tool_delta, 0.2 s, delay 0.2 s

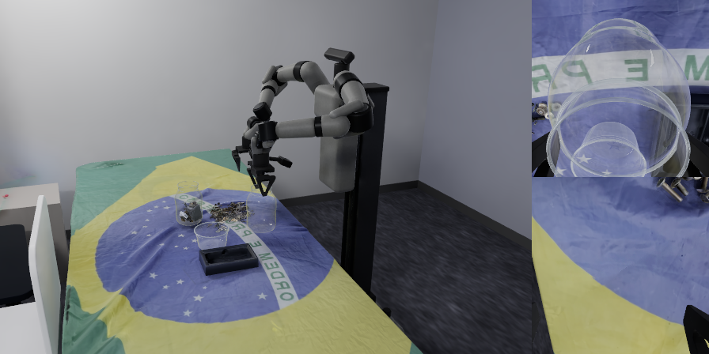R -71 681 1986, 1 100 2, -95 2 -32, 89. L -17 625 1588, 0 100 1, 34 1 -94, 72. Camera 822, 0 34 94, 100 0 0

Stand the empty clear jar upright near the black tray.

L531587509499500500490
